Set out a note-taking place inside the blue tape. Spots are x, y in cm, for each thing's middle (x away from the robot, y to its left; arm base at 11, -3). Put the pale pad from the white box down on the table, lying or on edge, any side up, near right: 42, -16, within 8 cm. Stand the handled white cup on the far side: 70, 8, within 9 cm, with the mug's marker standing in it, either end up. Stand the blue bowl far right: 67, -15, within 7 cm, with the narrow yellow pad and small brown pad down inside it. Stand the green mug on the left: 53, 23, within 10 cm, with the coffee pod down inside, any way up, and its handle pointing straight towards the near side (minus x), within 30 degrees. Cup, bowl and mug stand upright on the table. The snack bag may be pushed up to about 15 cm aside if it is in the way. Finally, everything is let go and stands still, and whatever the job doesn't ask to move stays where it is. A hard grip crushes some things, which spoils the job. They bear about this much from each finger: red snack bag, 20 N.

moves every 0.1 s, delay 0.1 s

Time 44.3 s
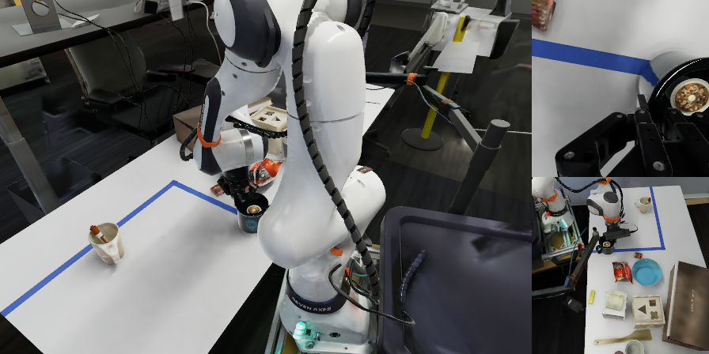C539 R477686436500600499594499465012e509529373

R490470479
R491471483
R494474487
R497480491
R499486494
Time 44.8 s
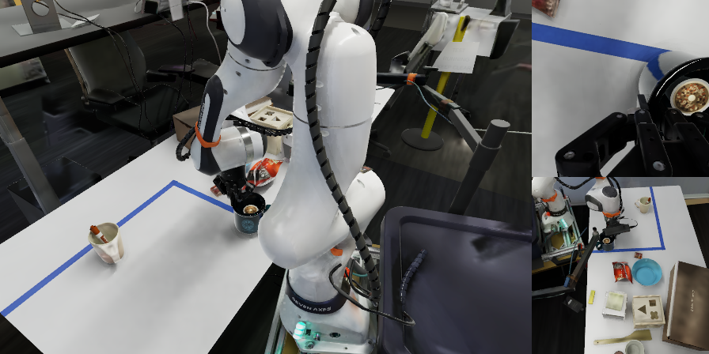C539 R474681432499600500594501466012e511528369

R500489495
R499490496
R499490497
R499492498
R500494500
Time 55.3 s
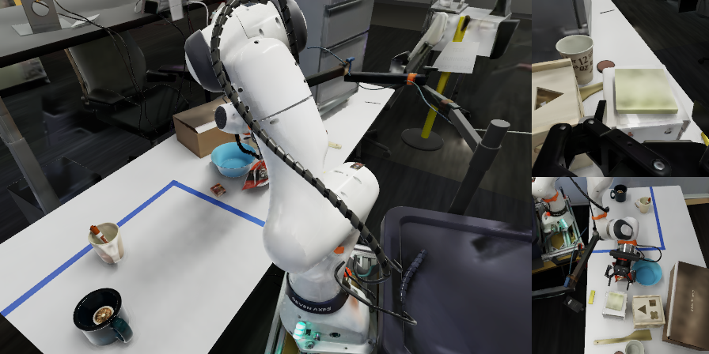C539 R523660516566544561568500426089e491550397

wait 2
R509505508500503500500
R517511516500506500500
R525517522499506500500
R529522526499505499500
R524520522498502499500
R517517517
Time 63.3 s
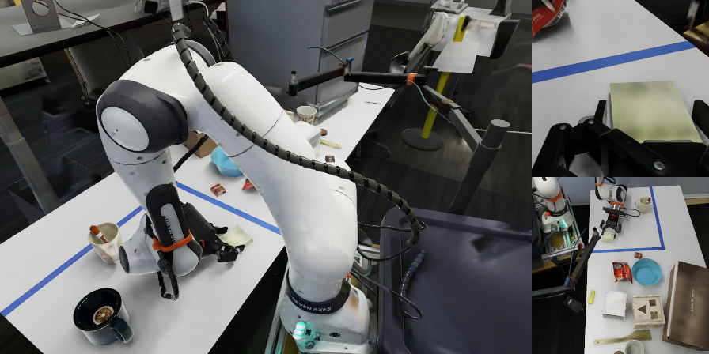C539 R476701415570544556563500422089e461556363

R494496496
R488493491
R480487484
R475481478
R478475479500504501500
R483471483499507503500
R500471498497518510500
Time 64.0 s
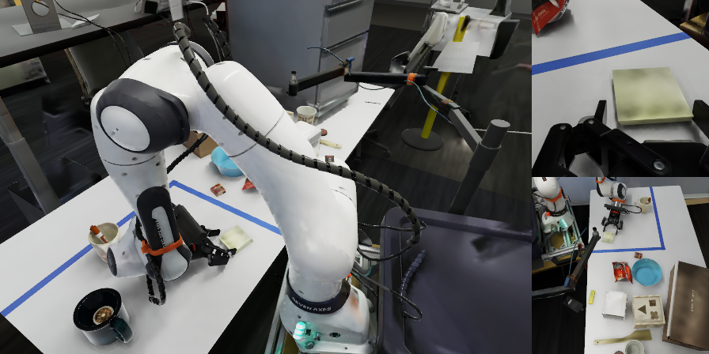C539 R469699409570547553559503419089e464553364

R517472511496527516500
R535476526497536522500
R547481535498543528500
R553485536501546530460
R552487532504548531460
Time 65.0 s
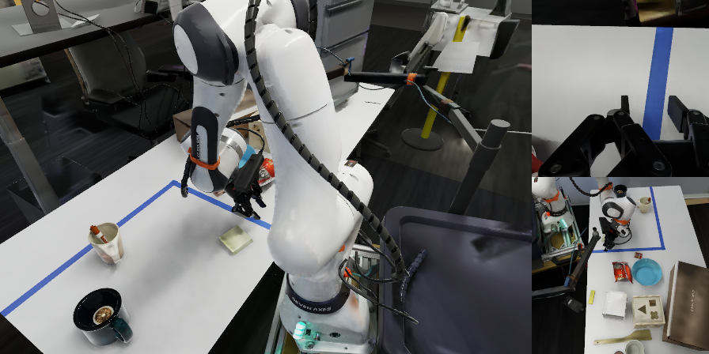C539 R501693439546589495446524419045e495537381

R547487529522550523500
R546487532524550520500
R544488535526550519500
R543491538528550516500
R542493541529550514500
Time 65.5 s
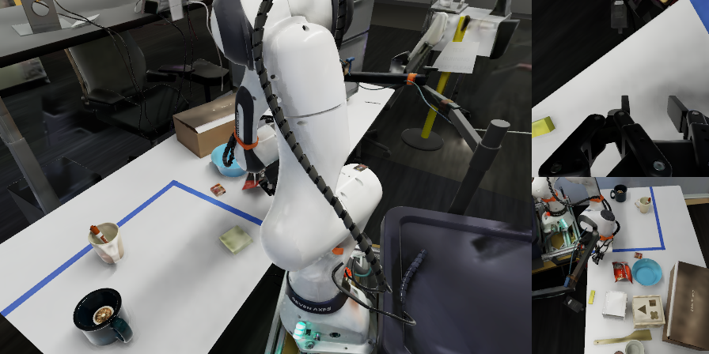C539 R519690455523597504407523472045e506535385

R543497544530550510500
R546502548530550507500
R549506551530548504500
R552509554529546501500
R547508552524539499500
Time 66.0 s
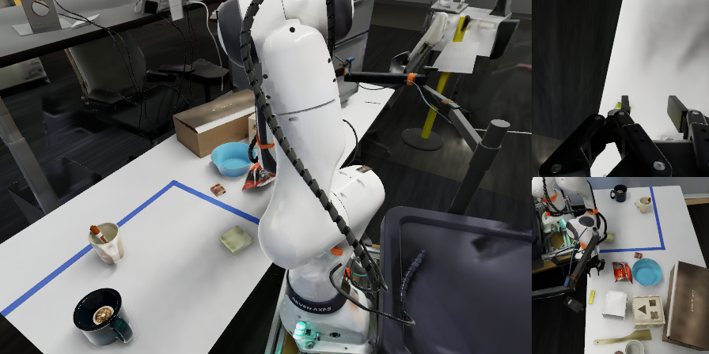C539 R540687475523592532412506547045e504541393

R540506549519532497500
R523504535512520497500
R509503522506510498500
R500502510503504499500
R497501504
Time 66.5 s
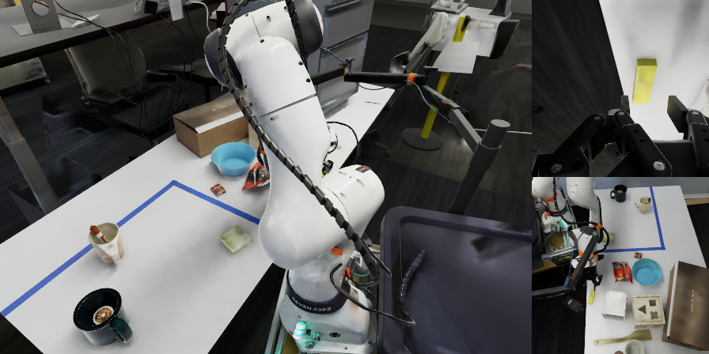C539 R548689486533587537425500567045e497550401

R496500501
R496500500
R496500500
R497500499
hold
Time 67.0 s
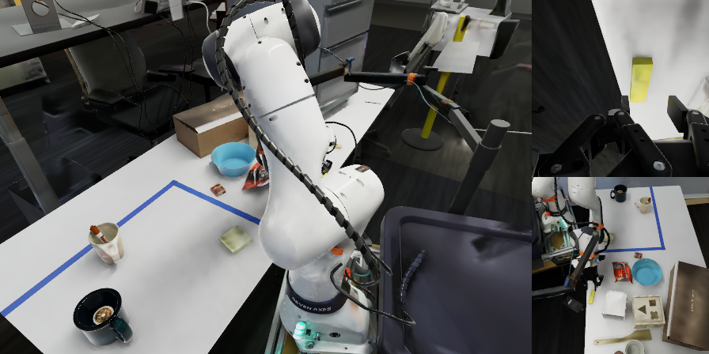C539 R547688486533586538426499567045e496550401

hold
R501501498
hold
hold
hold
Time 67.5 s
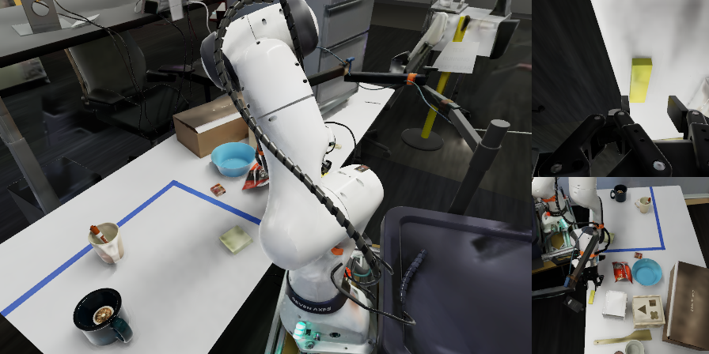C539 R547689486533586538426500567045e496552402

hold
R505511503
R511523508
R514533512
R517538518
R514533519
R510527517
R504517514
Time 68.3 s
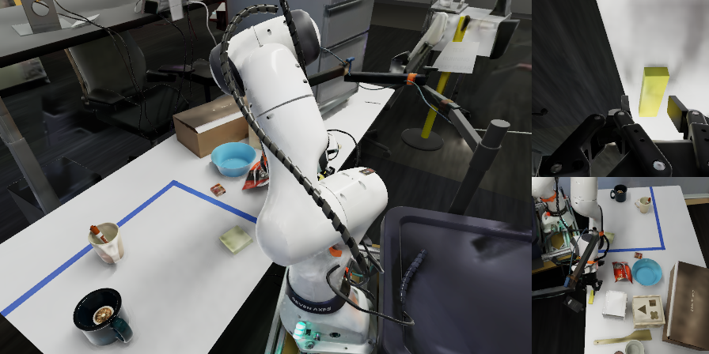C539 R553700488535587536427501568045e498558409

R500510511
R497505509
R497503507
R497502506501498501460
R498503505501498501460
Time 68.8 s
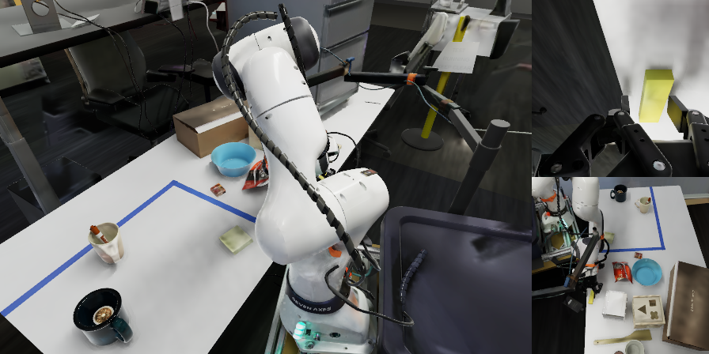C539 R553701490534586537426501567038e499561411

R498503504500498501460
R500503503500499501467
R500502502500499501476
R500502500500500500476
R494495498500500500476
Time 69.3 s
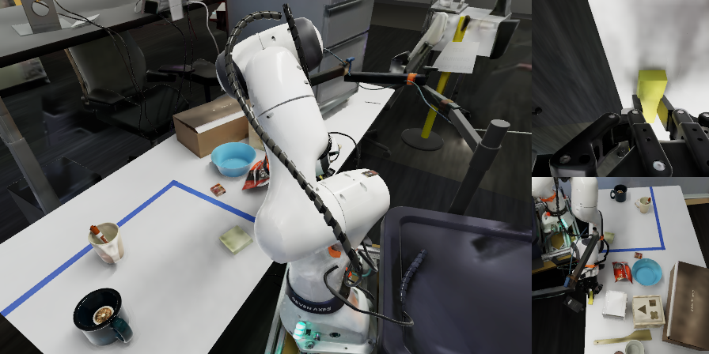C539 R553701491533586538425500566023e500561411

R489489496
R482480494
R476472492
R480473491
R486479488498503501490
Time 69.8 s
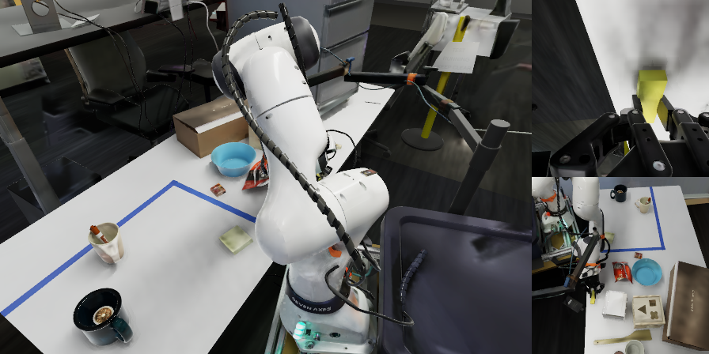C539 R548697493533586540423500564023e498560410

R493485486498504501490
R499489487498504501490
R501491487499504501490
R500491488499504501490
R497492490499503501490
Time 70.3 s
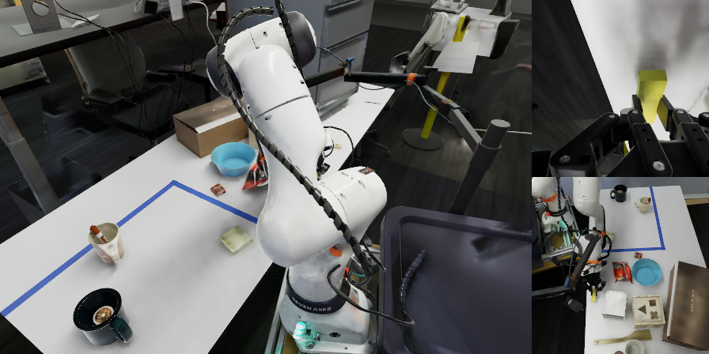C539 R548695490534586538425500566023e496557407

R496493494
R496496497
R499498499
hold
R503501502
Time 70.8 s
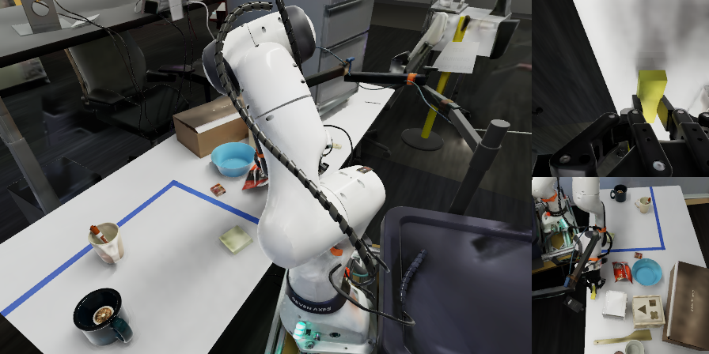C539 R547694489533587537426500567023e495555404

R502502502
R501502502
R501502502
R501502502
R501502502
R501502502
R501502502
R493495502501498499490
R486489502501498499490
R474489494505494497490
R465491485507491495490
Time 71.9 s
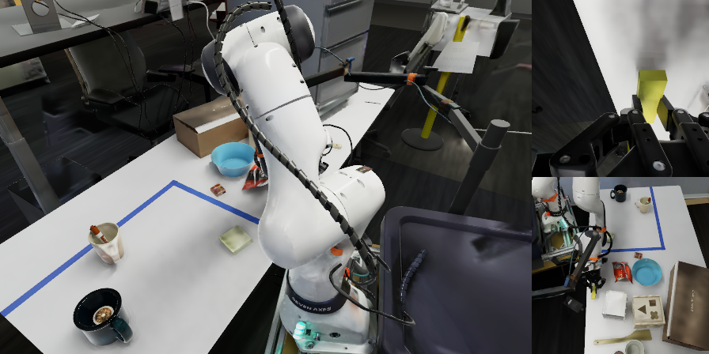C539 R544692490533586539424500565023e493555403

R464491480508489495490
R468491479508488495490
R472475493505487498490
R473459508503487500490
R465449523500486502490
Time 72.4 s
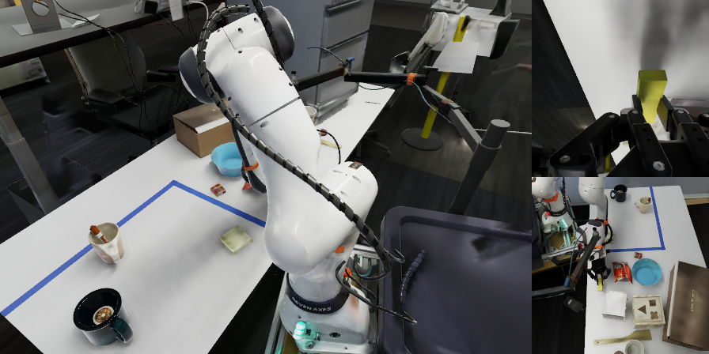C539 R531687487530581550415499552023e487552396

R453443530499485505490
R435456530497483505490
R423468529498481505490
R416483528498479503490
R413495527498479501490
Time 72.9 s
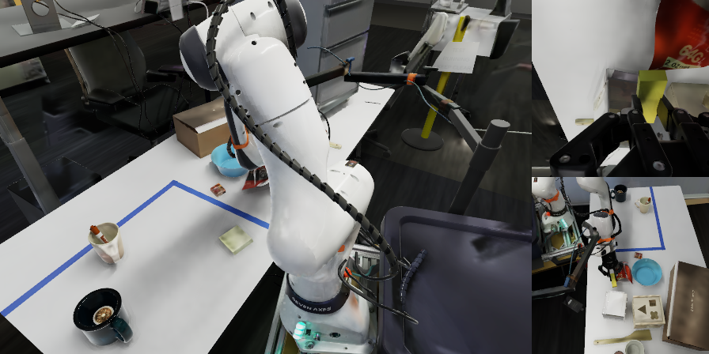C539 R510674498516582554407495535023e489545390

R414501530496479499490
R417503534495480498490
R422512536495481497490
R427522536495481496490
R444537529496485496490
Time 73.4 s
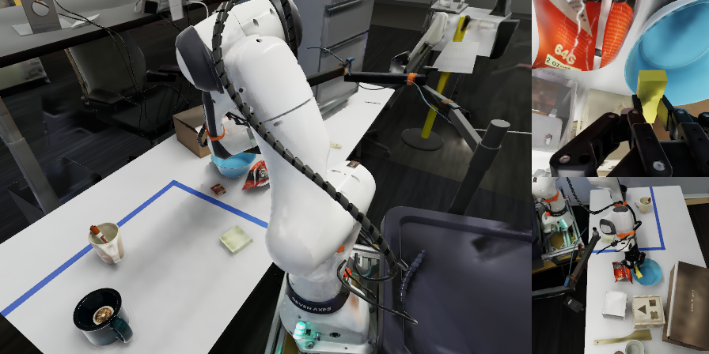C539 R474675507502586551400496509023e487550393

R458550523497488496490
R477556516499492496490
R489557512499495497490
R495550510501497498490
R496543509
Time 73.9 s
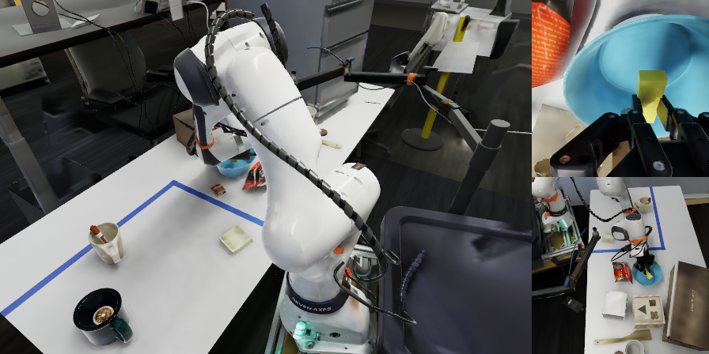C539 R467693510501587549400501502023e482560400

R496532508
R495524507
R494514506
R494508505
R494504504
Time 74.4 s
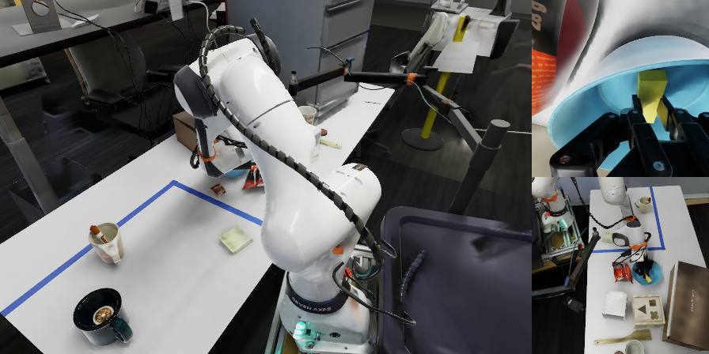C539 R467700511502587549400502500023e481567404

R495503503
R495503503501501502514
R496504502501501502514
R496504502501501502514
R498504501500500501507
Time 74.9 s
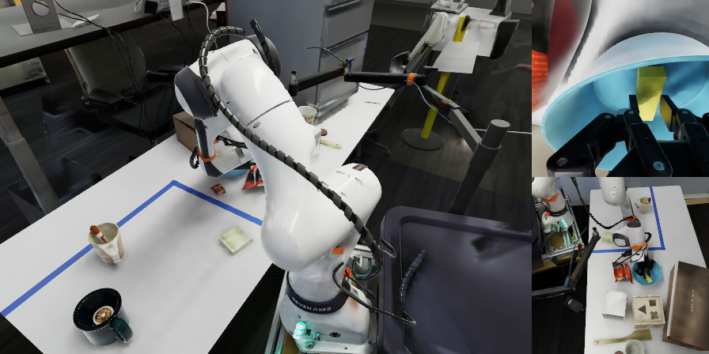C539 R466700511501587550400500501038e481567404

R499503501
hold
hold
hold
hold
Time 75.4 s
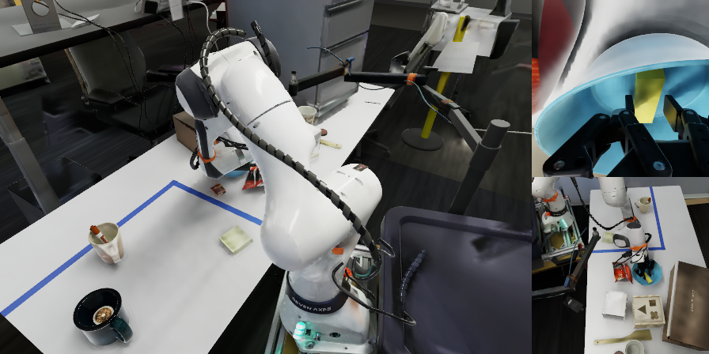C539 R466701512500587550400500501038e481568405

hold
hold
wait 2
R501491499
R501483499
R500471498
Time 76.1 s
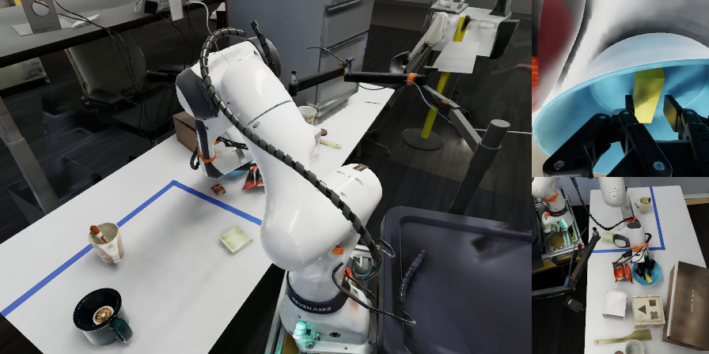C539 R466700512500587550400500500038e481567405

R501461497499501500500
R499458484494508501500
R497458471488513502500
R489459448481524505500
R481458431476532508500
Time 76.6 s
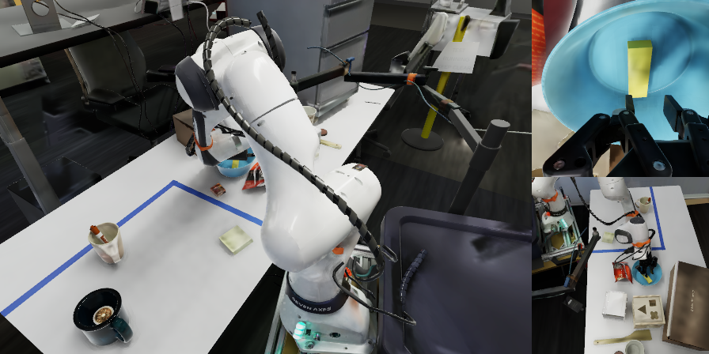C539 R465689511503590544401498511038e482559399

R472468418474540511532
R465478412474545514532
R469496417477544514529
R476510426480542512520
R493521437484537509511
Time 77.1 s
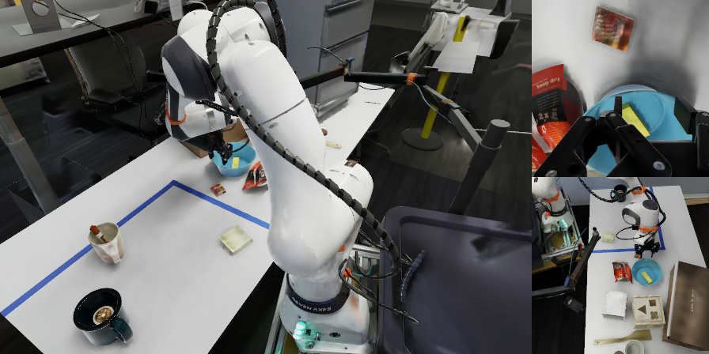C539 R452683483503599511423495564069e482549388

R504525445486532507500
R507518460490521504500
R505509474493512503500
R500501484496506503500
R497498489497504503500
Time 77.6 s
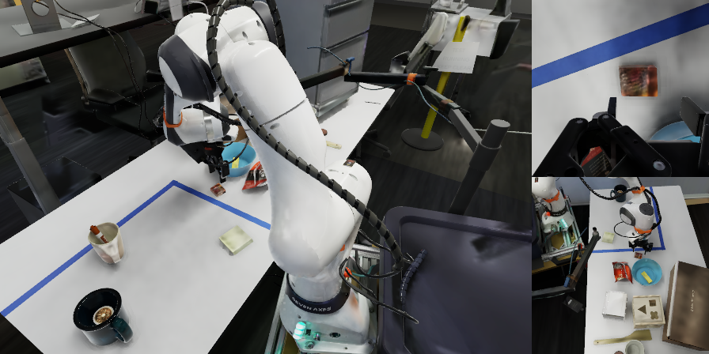C539 R455689474502600503438499578069e481549387

R496497490497503502500
R496497490497503502500
R497497491498502502500
R497496494
R498497495
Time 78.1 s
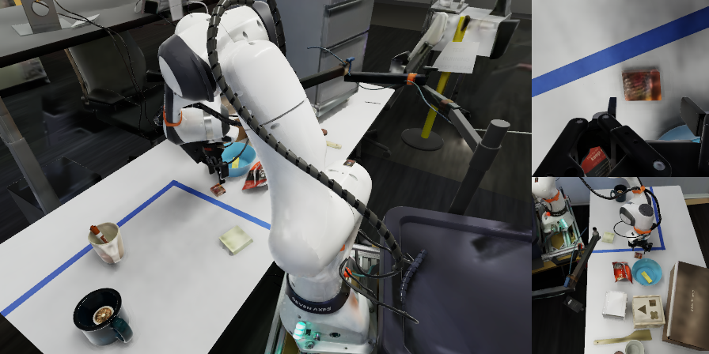C539 R454689472501600500440500580069e481548387

R499498496
R500499497
hold
hold
R502500502
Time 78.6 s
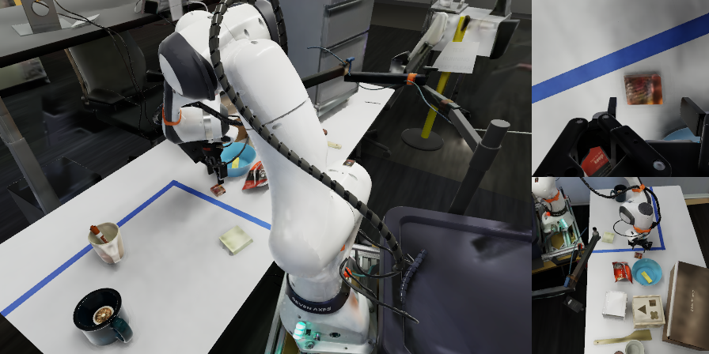C539 R454689471500600500440500580069e482548386

R501500502
R501500502
R501500502
R501500502
R501500502
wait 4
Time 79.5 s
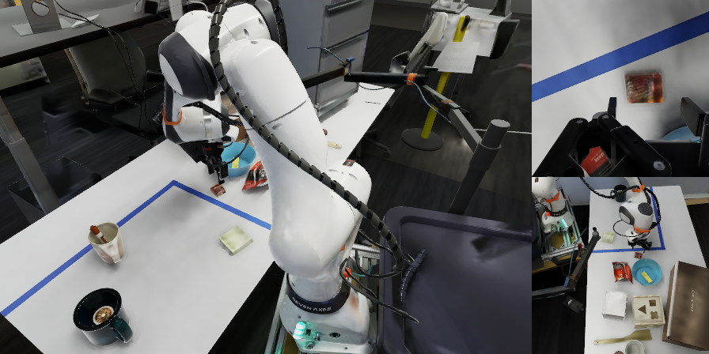C539 R454689471500600500440500580069e481548387

R499514502500498500500
R499528504500496500500
R499540504500496500500
R499548505
R499544506
R498536508
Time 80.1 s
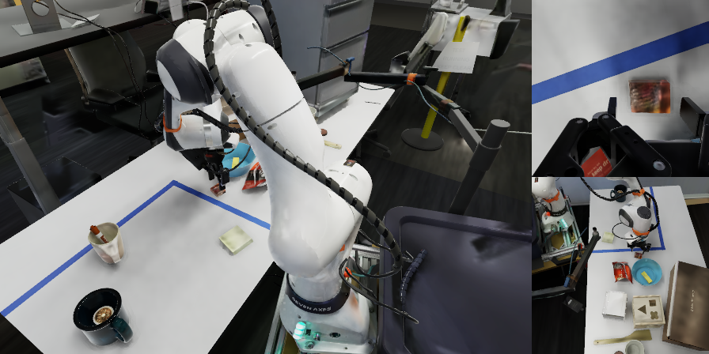C539 R455698470501600500437501577069e479551388

R497524510
R496514510
R495509509
R495507508
R496507507500501501460
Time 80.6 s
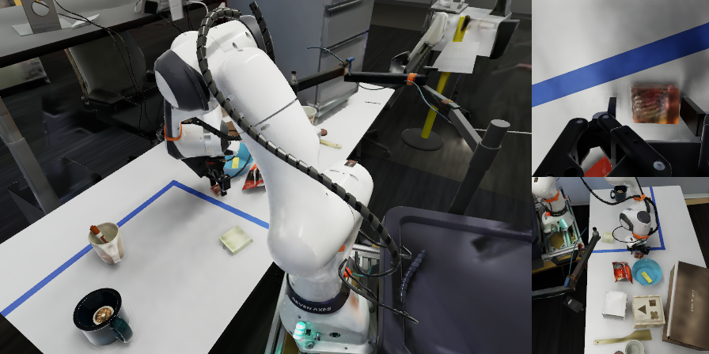C539 R455702471501600500436501577068e477555391

R496508506500501501460
R498507505500501501460
R499506504500501501460
R500505502500500500460
R500505501500500500460
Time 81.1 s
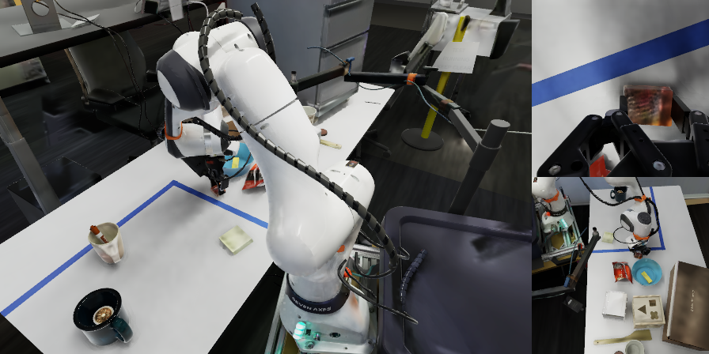C539 R454702472499600500437500578049e478556392

R500490500500500499460
R500475500
R500475500
R502477497
R503480493
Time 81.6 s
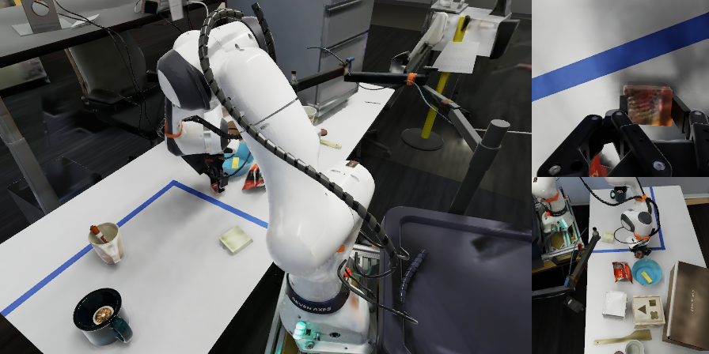C539 R453700474499600501437498578049e478555392

R503484491
R504485491
R504485491
R503486492
R503489492
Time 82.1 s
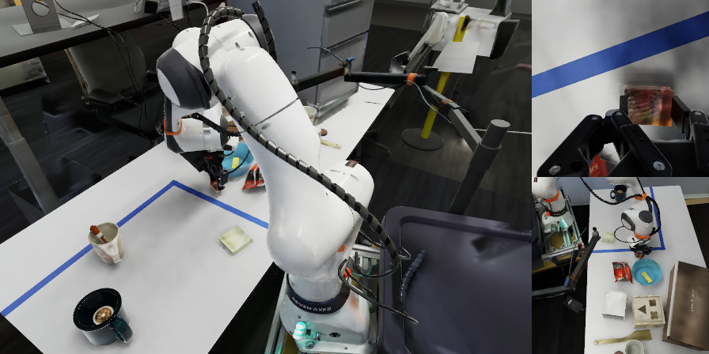C539 R453697473500600500437500577049e478554391

R503494493
R502499496
R502502498
R501503501
R500502502
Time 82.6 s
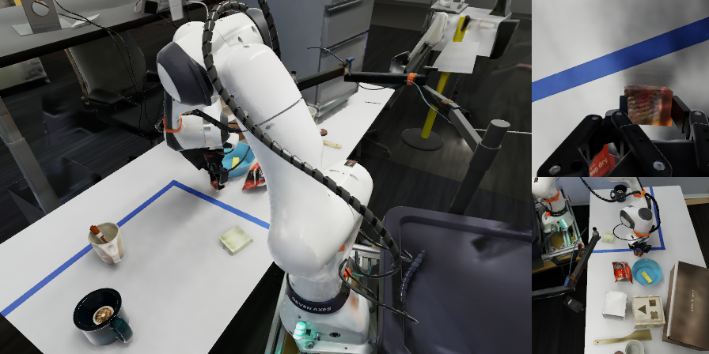C539 R454696471500600499437501578049e479552389

R499502503
R499501504
R499501504
R499501504
R499501504
R499501504
R499502504
R499502503
R499502502
R500503502
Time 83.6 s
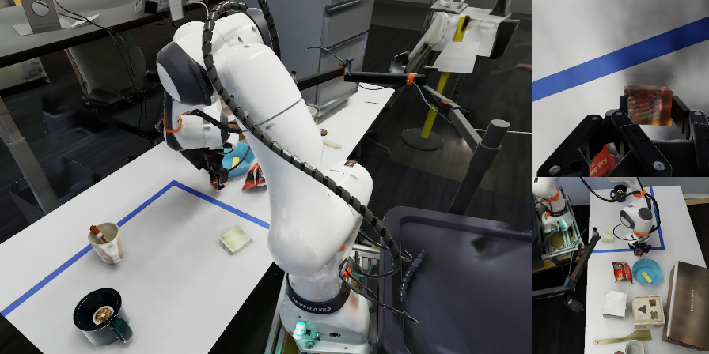C539 R454696472500600500437500578049e479552389

R500503502
R500503501
R500502501
hold
hold
hold
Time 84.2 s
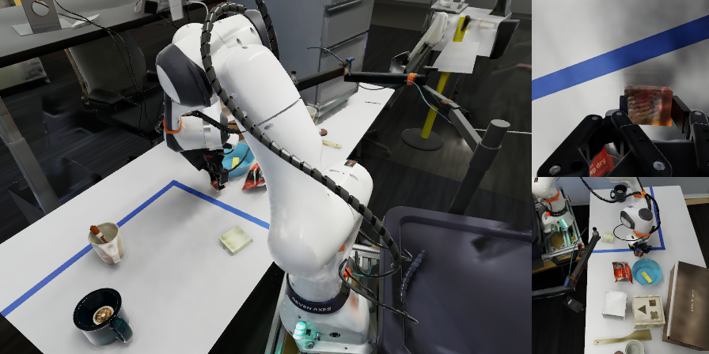C539 R454696472501600500437500578049e479552389

hold
R495491503
R490483506500500501490
R480474508499499502490
R474467507498499503490
R484461514498499503490
R497456520498499503490
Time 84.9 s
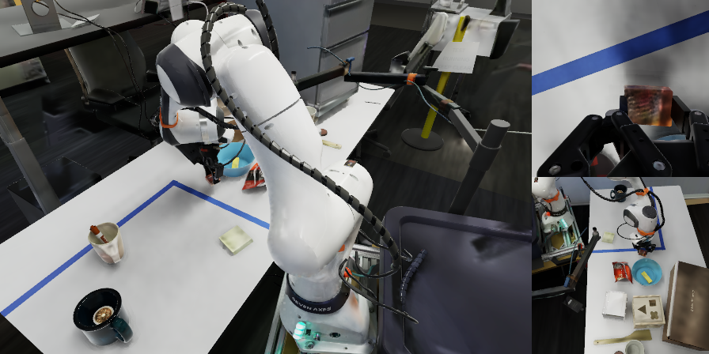C539 R447690477498600501437498577049e480552390

R515460532
R527466540498500500490
R535482549
R537498554498498498490
R531516548498497497490
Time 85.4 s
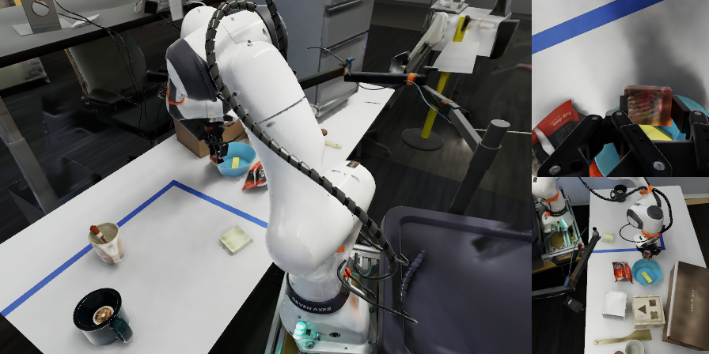C539 R457679496497600502439496579049e483554395

R524530541498496496490
R511542525498496497490
R500547513498496498490
R493545504498497500490
R491539503499497501490
